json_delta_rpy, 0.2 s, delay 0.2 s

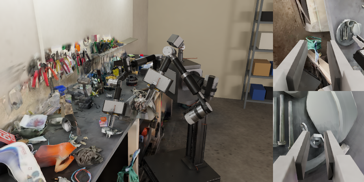R 625 217 41, 37 45 -81, 76 -65 -1, 13. L 444 428 286, 43 -7 -90, 60 -72 34, 18. Camera 948 1616 805, -32 -88 -34, -94 34 0

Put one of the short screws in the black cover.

{"right": {"position": {"x": 0.0, "y": 0.1, "z": 0.4}, "rotation": {"roll": 0.1, "pitch": -0.2, "yaw": 0.0}, "grip": 0.40}, "left": {"grip": 0.21}}
